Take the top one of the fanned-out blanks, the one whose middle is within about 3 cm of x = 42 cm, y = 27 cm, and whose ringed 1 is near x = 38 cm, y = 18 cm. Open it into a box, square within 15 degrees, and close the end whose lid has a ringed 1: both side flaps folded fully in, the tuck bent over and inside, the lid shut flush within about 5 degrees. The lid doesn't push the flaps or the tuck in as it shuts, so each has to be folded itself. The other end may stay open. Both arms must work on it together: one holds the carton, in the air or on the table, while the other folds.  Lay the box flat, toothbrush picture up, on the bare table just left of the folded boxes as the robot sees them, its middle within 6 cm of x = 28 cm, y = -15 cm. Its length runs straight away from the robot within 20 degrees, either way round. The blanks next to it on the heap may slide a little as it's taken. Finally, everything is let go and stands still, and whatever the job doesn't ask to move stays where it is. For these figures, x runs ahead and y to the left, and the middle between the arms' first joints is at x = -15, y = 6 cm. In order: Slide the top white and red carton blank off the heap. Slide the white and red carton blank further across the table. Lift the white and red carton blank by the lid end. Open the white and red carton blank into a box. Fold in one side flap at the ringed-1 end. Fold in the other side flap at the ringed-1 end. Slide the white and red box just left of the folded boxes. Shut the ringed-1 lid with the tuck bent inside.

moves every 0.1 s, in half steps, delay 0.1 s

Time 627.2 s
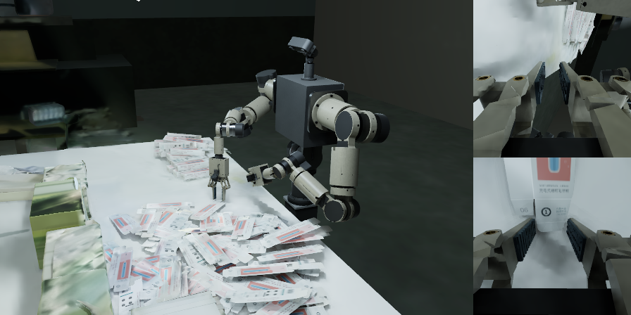C520 R482713691500599485411507546038e503633764 L516685689469543585473411536017e590673586

hold
hold
hold
R496498499500498506509
R492496497500496513509
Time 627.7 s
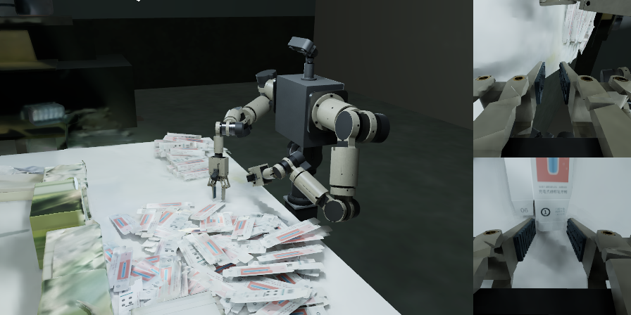C520 R482712691499599485411506545039e502633764 L516685689469543585473411536017e590673586

R495502496499498508517
R497506497499500502512
R499506497500500500507
R501506498
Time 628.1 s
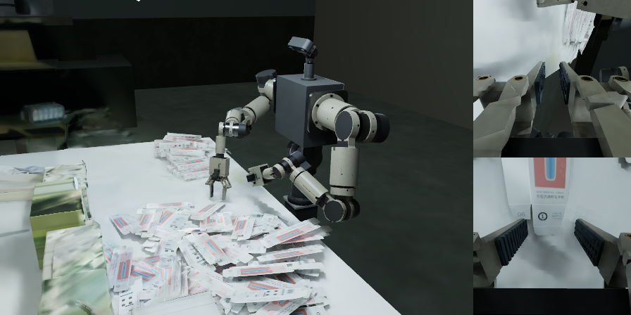C520 R480713691494599484410502544056e502634765 L516685689469543585473411536017e590673586

R500506500
R500506500
R501506498
R500506500
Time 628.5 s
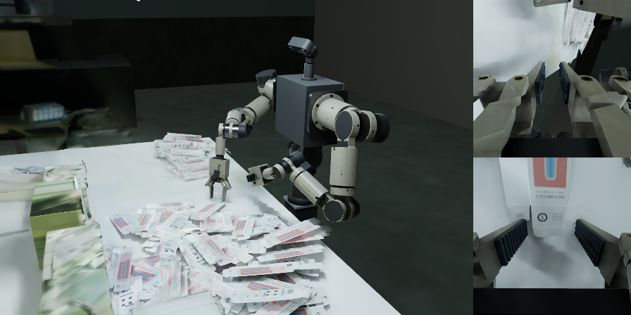C520 R480714690494599484410502544056e503634764 L516685689469543585473411536017e590673586

R500504500
R500504500
R500504500
R500504500
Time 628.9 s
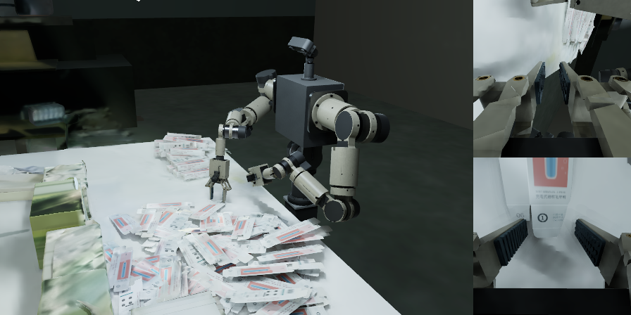C520 R480715690494599484410502544056e503635764 L516685689469543585473411536017e590673586

R502506501
R502506501
R500504500e496492499
Re496490499
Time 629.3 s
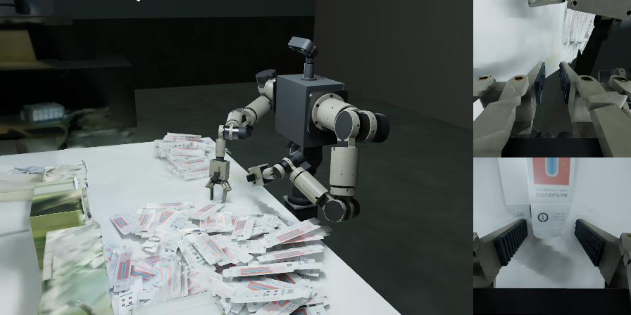C520 R481716690494599484410502544057e503635764 L516685689469543585473411536017e590673586

hold
hold
R497500501500500500493
R499500502500500500493
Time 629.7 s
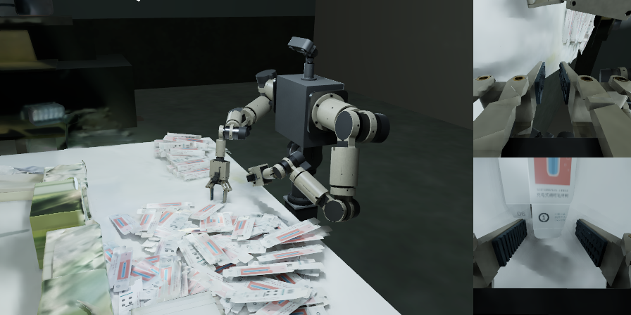C520 R481716690494599484410502544057e503634764 L516685689469543585473411536017e590673586

R499498502500500500483
R500496500500500500486
R502496501500500500489
R502498501500500500494
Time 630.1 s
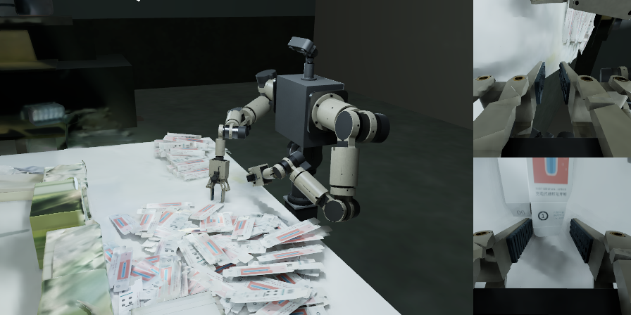C520 R481715691494599484410502544043e502634765 L516685689469543585473411536017e590673586

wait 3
R500500500500500500507
R503500503
R504500508
R505500510
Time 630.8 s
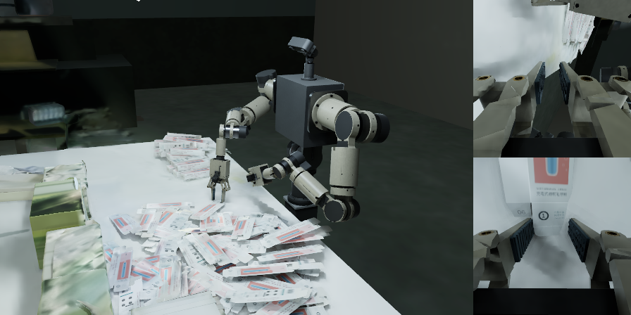C520 R481715691494599484410502544042e501634766 L516685689469543585473411536017e590673586

R506500513
R507502515
R508502513
R507500511
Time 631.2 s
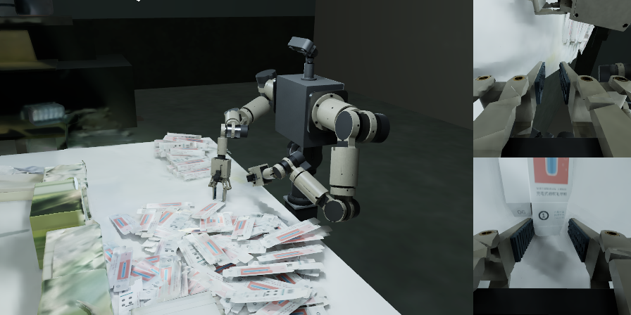C520 R483715694494599484410502544042e498636769 L516685689469543585473411536017e590673586

R504500508
R504500508
R505500510e504518508
R504500508e506520506
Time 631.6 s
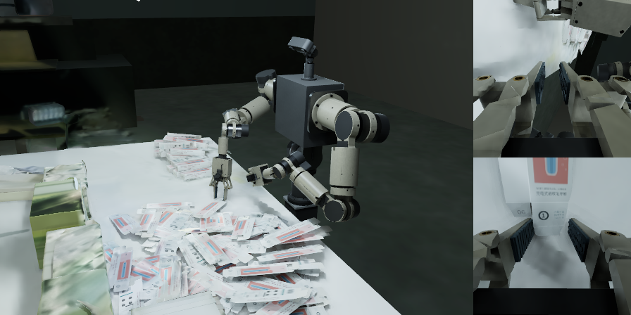C520 R483715696494599484410501544041e496637772 L516685689469543585473411536017e590673586

R509502505
R506502506
R504500508
R502500505
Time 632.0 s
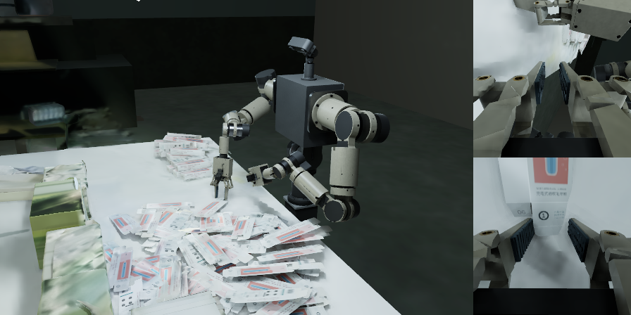C520 R484715698494599484410502544041e496640773 L516685689469543585473411536017e590673586

R501500503
R502500505
R502500505
R502500505e508514503
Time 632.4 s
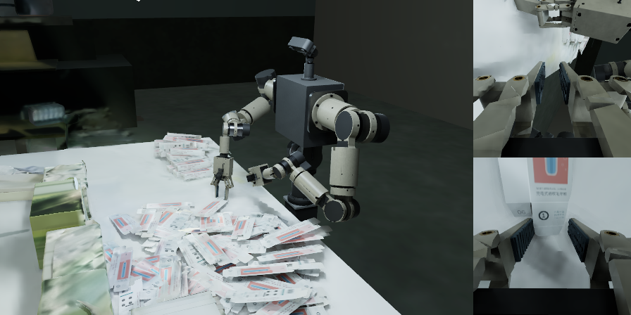C520 R485715699494599484410502544041e496641774 L516685689469543585473411536017e590673586

R502500505e508514501
R506502502
R503502503
R502500505
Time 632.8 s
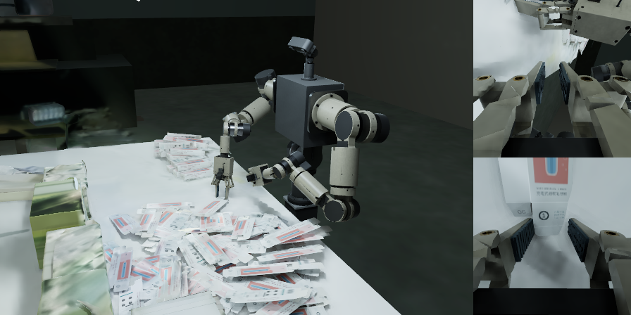C520 R485715699494599484410502544041e497643775 L516685689469543585473411536017e590673586

R502500505
hold
R501500503
R502500505
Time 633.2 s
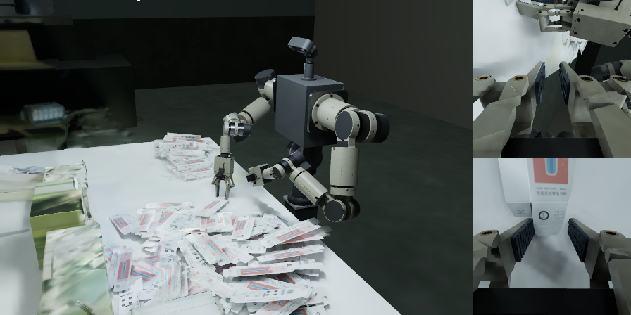C520 R485715700494599484410502544041e496643776 L516685689469543585473411536017e590673586

hold
hold
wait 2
R505500510500506500500
R510500520500512500500
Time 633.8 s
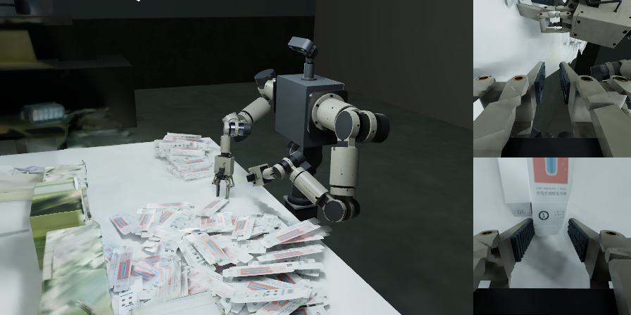C520 R486715701494599484411502545041e496644777 L516685689469543585473411536017e590673586

R506500513500508500500
R507500515501508498500
R511500523500512500500e509528516
R506502513500506500500e512526508
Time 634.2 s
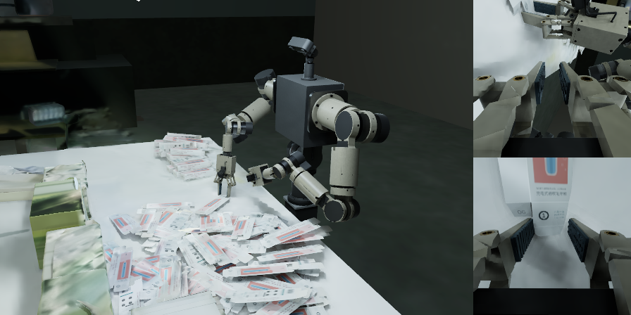C520 R487715705493599485415502552041e495647780 L516685689469543585473411536017e590673586

R510502512499508497500
R512500521500512500500
R508500513500508500500
R510500514500510500500
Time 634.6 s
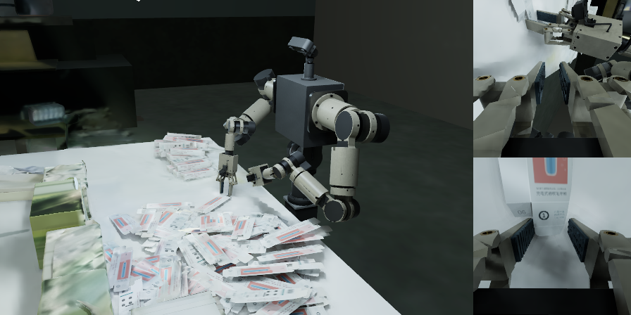C520 R489715709492599485419502558041e497651782 L516685689469543585473411536017e590673586

R514502520500516500500
R509502512500510500500
R510500512500512500500
R517500519500520500500
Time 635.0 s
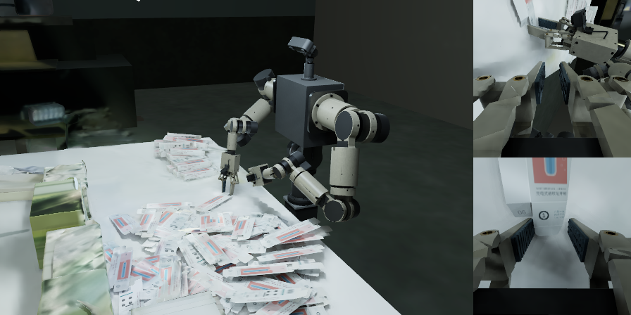C520 R491715712490599486424502565041e498654784 L516685689469543585473411536017e590673586

R511502510500512500500e514516503
R512502508500512500500e515514501
R517500512501518498500
R512500508501510498500
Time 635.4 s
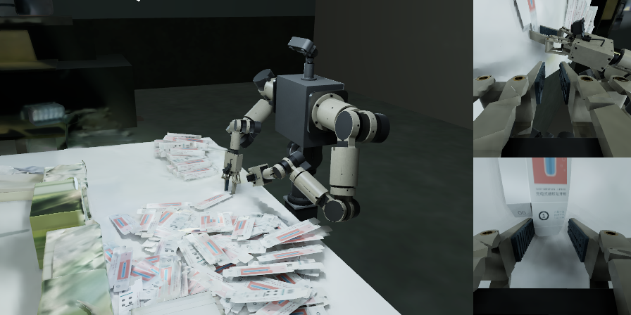C520 R494715715489599488433501574041e501657785 L516685689469543585473411536017e590673586

R511500506500510500500
R514500509500516500500
R513500507498512499500
R511500506498512499500
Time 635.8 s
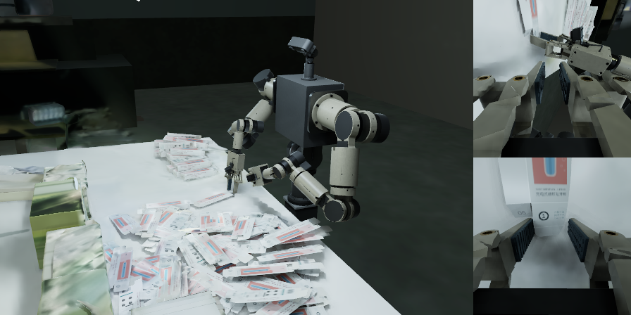C520 R497715717488599489441502581041e503659785 L516685689469543585473411536017e590673586

R512502508500514500500
R513502507500512500500
R509500505500508500500e494494500
R507500505500508500500e491492501
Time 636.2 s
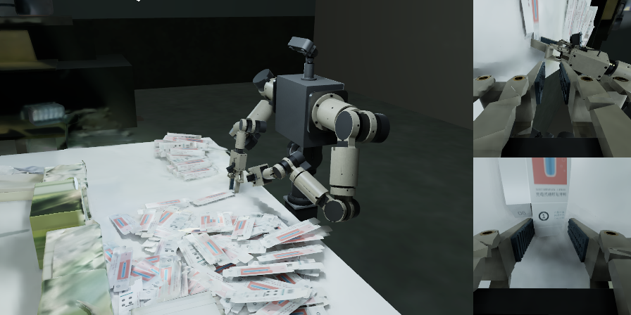C520 R499715718487599490449502586041e504660785 L516685689469543585473411536017e590673586

R504500506500508500500
R507500505500508500500
R507500505500508500500
R507502505500506500500
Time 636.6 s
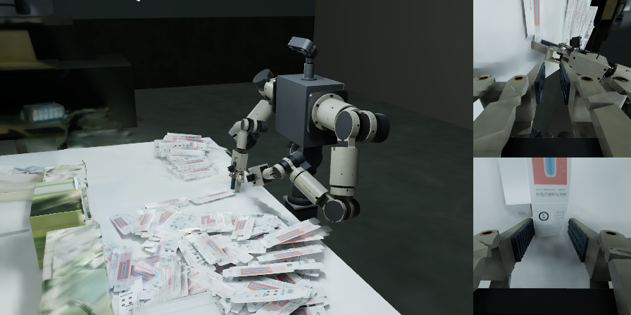C520 R500715719486599490454502589041e504660785 L516685689469543585473411536017e590673586

R506500502
R504496501
R502492501e486488497
R501486498e485484495
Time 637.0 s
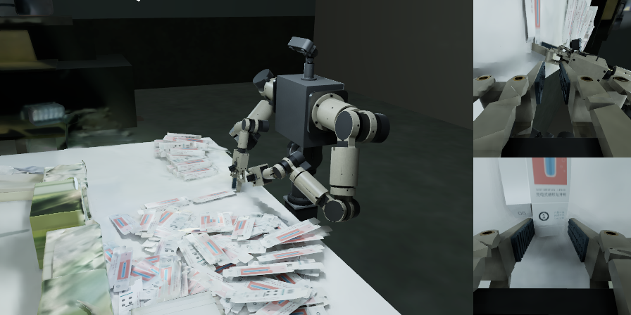C520 R501714720486599491456502590041e504660785 L516685689469543585473411536017e590673586

R496482499
R501488498
hold
hold
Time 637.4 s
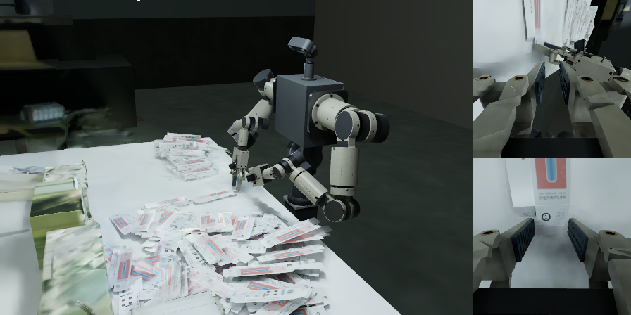C520 R501712720486599491456502590040e502658784 L516685689469543585473411536017e590673586

hold
R489500496506496496514
R477500492510488491513
R482498491507490492509
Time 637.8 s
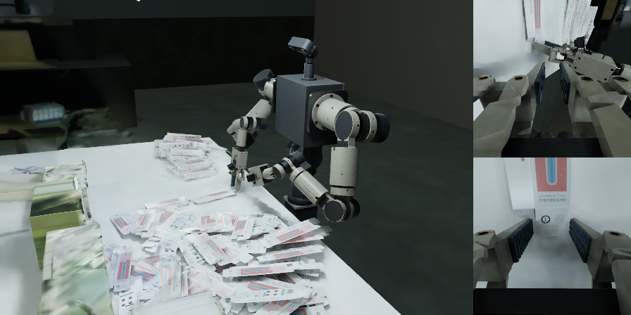C520 R500712719489599493454501589048e501657783 L516685689469543585473411536017e590673586

R484504490505496493516
R482510485505498491515
R487508489505500493510
R491508490505500493507
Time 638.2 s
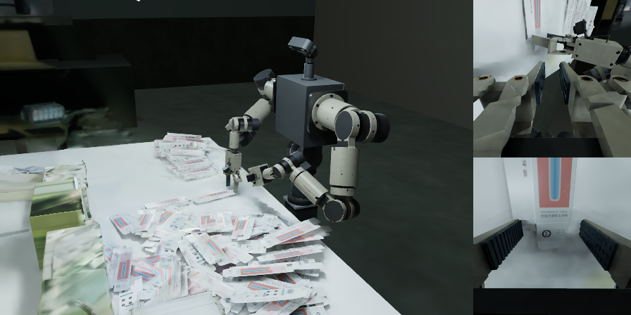C520 R496713717496600498451500587067e500651779 L516685689469543585473411536017e590673586

R489512490506500489506
R491510495502500494500
R496508499
R498510499
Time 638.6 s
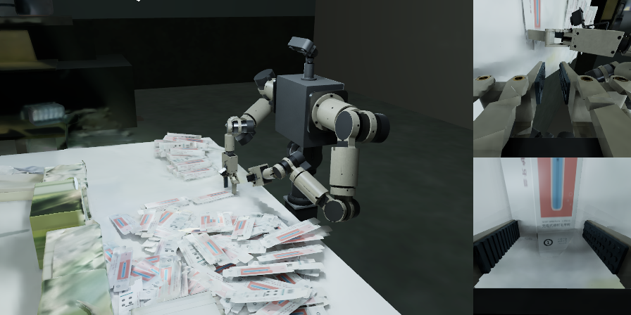C520 R494715715500600500451500587072e500649777 L516685689469543585473411536017e590673586

R496508499
R496506499
R498506499
hold
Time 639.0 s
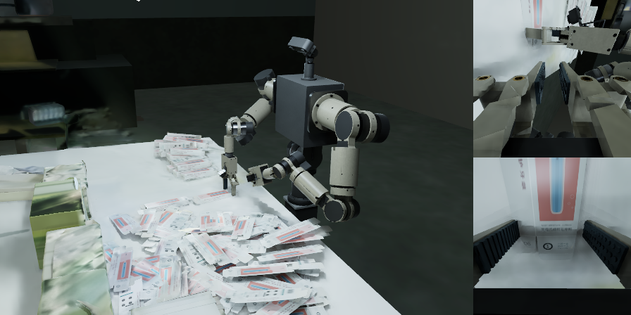C520 R494717715500600500451500587072e500650777 L516685689469543585473411536017e590673586

hold
R500494500
R502488501
R509482505
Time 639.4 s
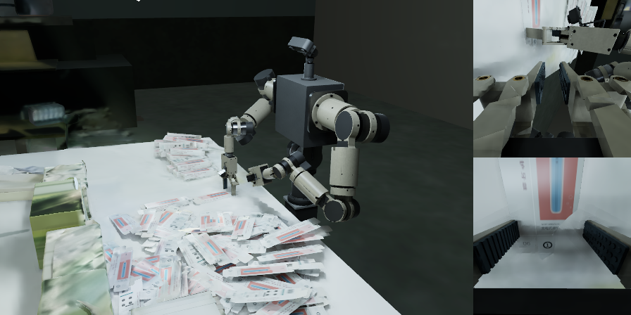C520 R494716715500600500451500587072e500650777 L516685689469543585473411536017e590673586

R513480511
R510488508
R507494505500500500490
R508494507500500500490
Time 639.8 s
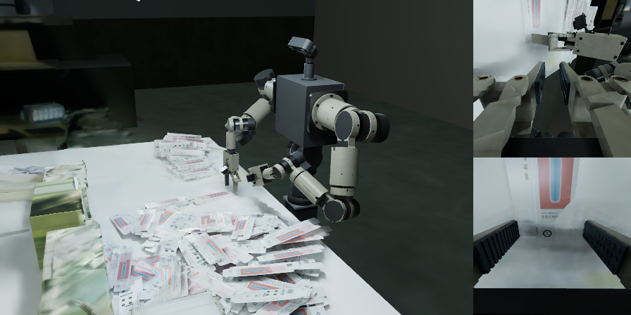C520 R496713717500600500451500587070e499650778 L516685689469543585473411536017e590673586

R508496507500500500493
R506496506
R506496506
R507498505
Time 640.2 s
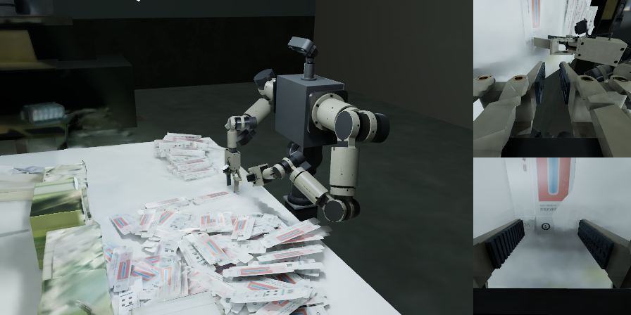C520 R497712718500600500451500587063e499651779 L516685689469543585473411536017e590673586

R505498504
R503498503
R505498504
R505498504
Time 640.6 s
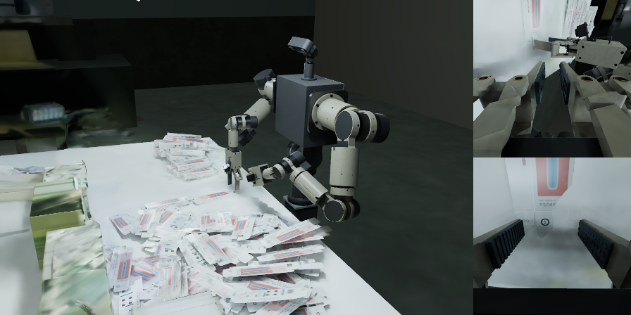C520 R499711719500600500451500587063e499651779 L516685689469543585473411536017e590673586

R504498501
R504498501
R503498503
R503498503
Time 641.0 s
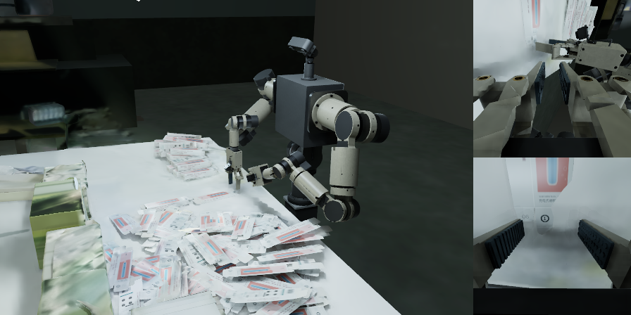C520 R499711720500600500451500587063e499652780 L516685689469543585473411536017e590673586

R504500501
R504500501
R503498503
R503498503
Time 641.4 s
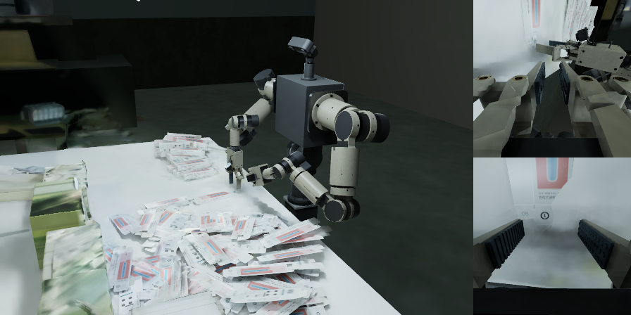C520 R500711720500600500451500587063e499652780 L516685689469543585473411536017e590673586

R504498501
R504498501
hold
hold
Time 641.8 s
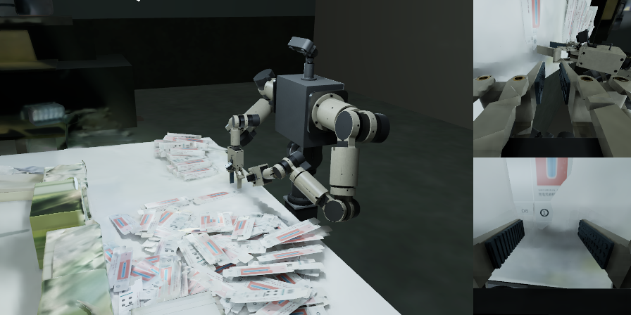C520 R501710721500600500451500587063e500652780 L516685689469543585473411536017e590673586

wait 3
R503512503
R506522506
R504514506
R501512503500498500494
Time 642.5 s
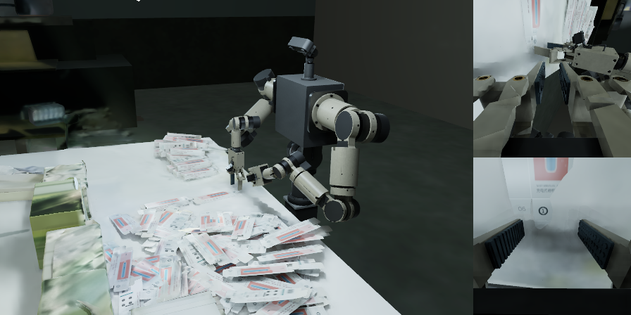C520 R502713721500600500451500587063e500654781 L516685689469543585473411536017e590673586

R500516500500498500494
R499514502500500500494
R499510502
R500504500
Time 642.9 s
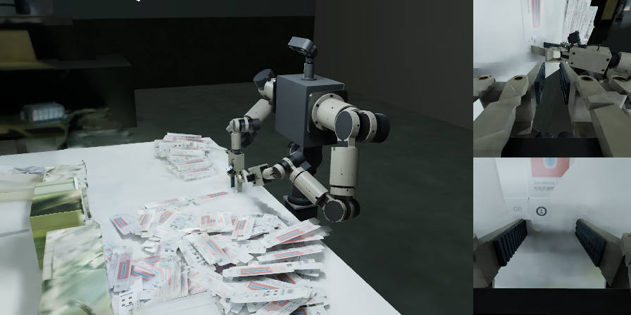C520 R502716722500600500450500587057e501655782 L516685689469543585473411536017e590673586

R500502500
R500502500500500500494
R500500500500500500494
R500498500500500500484
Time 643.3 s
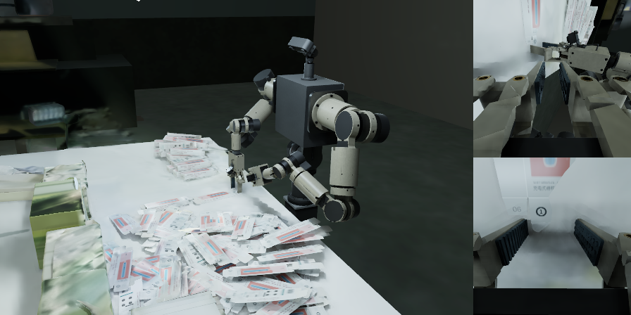C520 R502716722500600500451500587052e501655782 L516685689469543585473411536017e590673586

R500498500500500500486
R500498500500500500490
R500498500500500500494
R507496505501500498494
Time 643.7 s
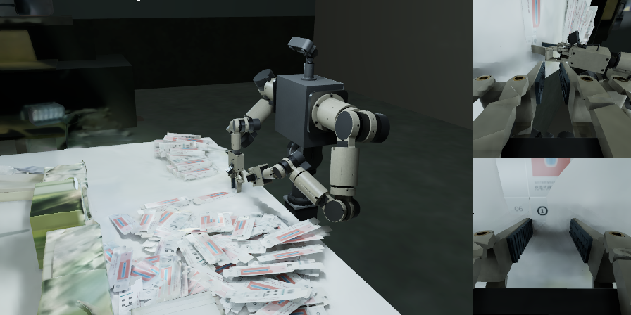C520 R502716722500600500451500587045e501655782 L516685689469543585473411536017e590673586

R513496507501500496494
R509496505503500499504
R508494507508506488500
R512490508513510477500
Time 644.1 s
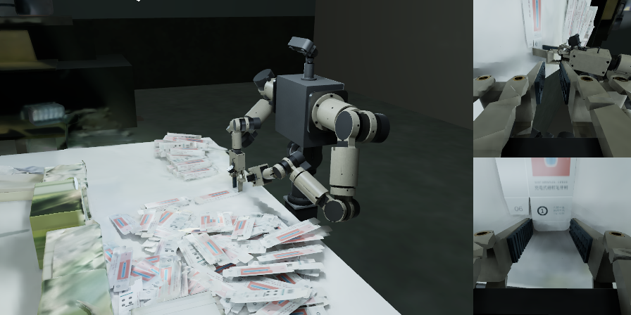C520 R504715724506600504452500588045e500654781 L516685689469543585473411536017e590673586

R510488508511510474500
R510490508511512474500
R510490508511512474500
R508490507511512474500
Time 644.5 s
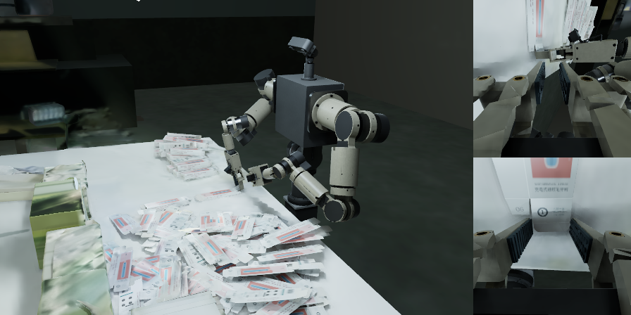C520 R506713725524596510459500591045e500650777 L516685689469543585473411536017e590673586

R508492507511512474500
R508492507510512472500
R505490504510512472500
R500490500509512474500
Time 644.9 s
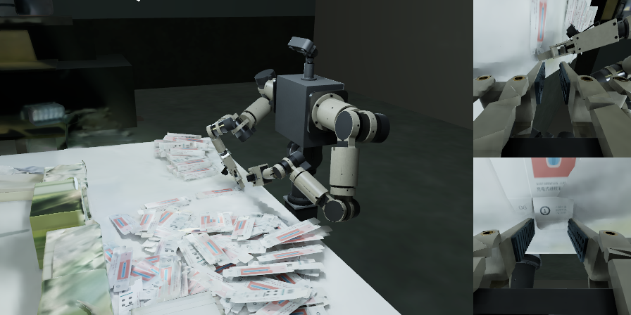C520 R508711727546588515468500595040e499643772 L516685689469543585473411536017e590673586

R501494498505506487500
hold
hold
hold
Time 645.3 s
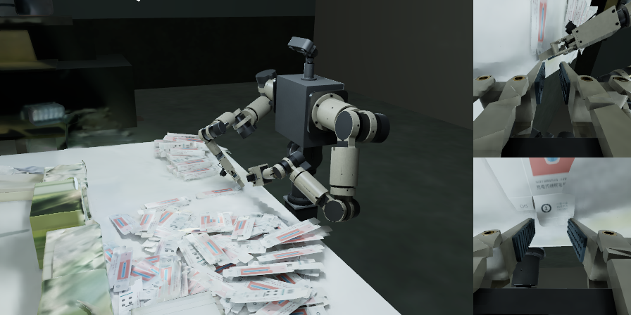C520 R508710727554583516472500596040e502636765 L516685689469543585473411536017e590673586

hold
hold
R496488499500500500514 L497506509501500498500
R494478498500500500506 L496514518502500494500
R494482498 L497510514
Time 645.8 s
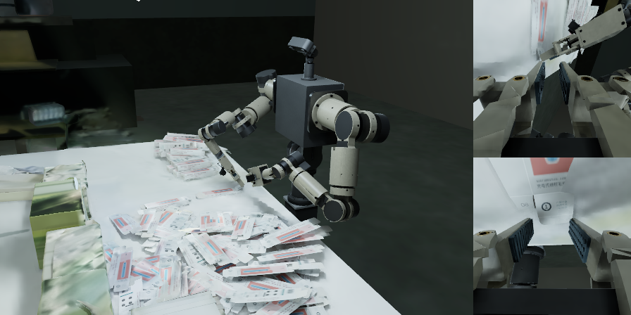C520 R508708727554583516472500596046e501636766 L516687690470543585472411536017e589674588

R489486496494502504500 L497510514501500496500e502516530
R483484494487502508500 L495514520500500494500e500518540
R485490499490502505500 L497508516
R484492497489504507507 L497508516501500496500
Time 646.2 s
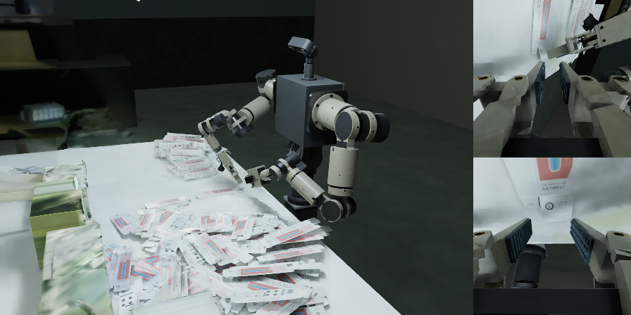C520 R505705726551586511473504596047e496639773 L515689694471544585469412535017e589676593

R479488494485504512507 L497514520502500494500
R484492498488502509505 L497510514
R482494496486504510500 L497512514499500496500e502512530
R477490494483504513500 L495514520500500494500e500514540
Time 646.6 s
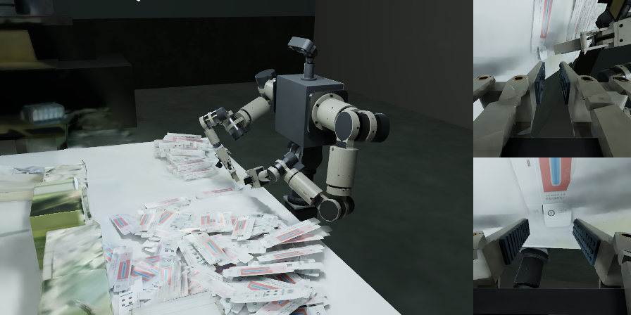C520 R502703725544590501475512596052e492643780 L514692697473545585466413535017e588677597

R484494497488502509500 L497508516
R482494496487504508506 L497510516501500496500
R477492494481504512506 L495514520502500494500
R484494497486504510500 L497510514
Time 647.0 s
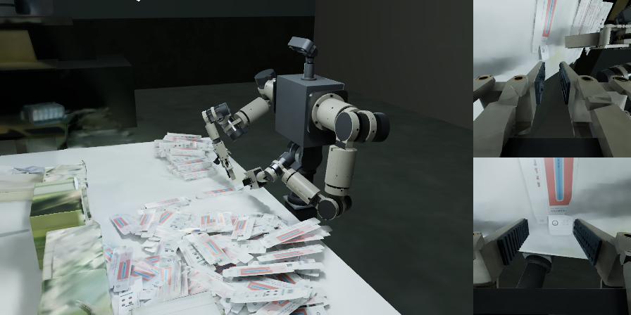C520 R497701723536592488476522595055e490648788 L513695701474545586463414534017e587679603

R484494497487504508500e510528519 L497510514499500497500e502508530
R477492494483504513500e513534524 L497514520499500496500e499508538
R485494495487502508500 L497508516
R482494496487502508506 L497510514501500496500
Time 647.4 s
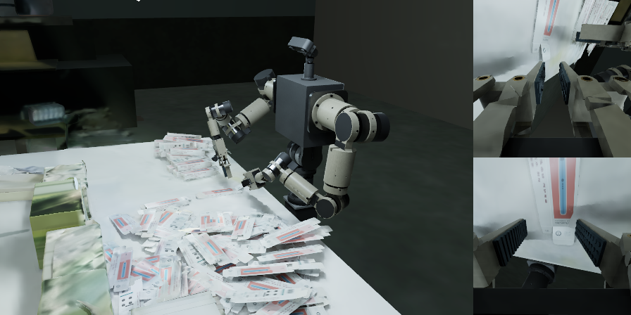C520 R493699722528593476476531592057e491653794 L512697704475546586460415534017e587680608

R477492494480504514506 L495514520502500494500
R484494497486504510505 L497510516
R496500501e511512500 L497510514499500496500e501504528
Re510508491 L497512516e499504533
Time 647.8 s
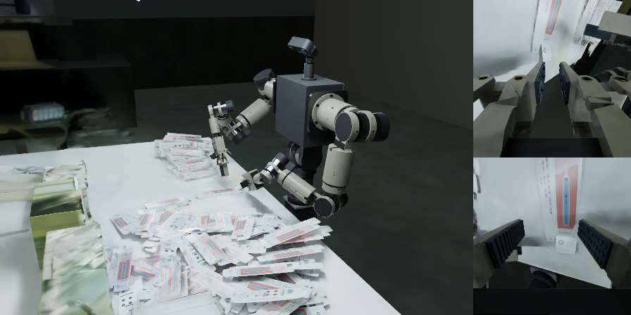C520 R489698721521592466476538589063e492657799 L512700708477546586457416534017e586680611

L497508516501500496500
L497510514
L495510513501500496500
L497508514
